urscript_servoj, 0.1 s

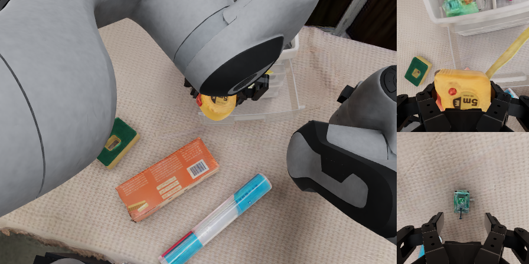R joints 19 -5 -16 -157 -3 152 -21, 394 -229 100, -1 0 -100, -33 -95 0, 61. L joints 2 -3 -35 -129 9 119 -88, 421 16 228, -2 20 -98, 10 -97 -20, 69. Camera 131 -15 843, 33 7 -94, 22 -98 0
servoj([0.3252, -0.0916, -0.2770, -2.7394, -0.0445, 2.6456, -0.3697]) # right
rq_move(73) # right
servoj([0.0420, -0.0483, -0.6095, -2.2527, 0.1498, 2.0759, -1.5377]) # left
rq_move(47) # left

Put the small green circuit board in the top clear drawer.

servoj([0.0407, 0.1620, -0.6076, -2.0794, 0.2556, 2.0323, -1.6180]) # left
rq_move(166) # left
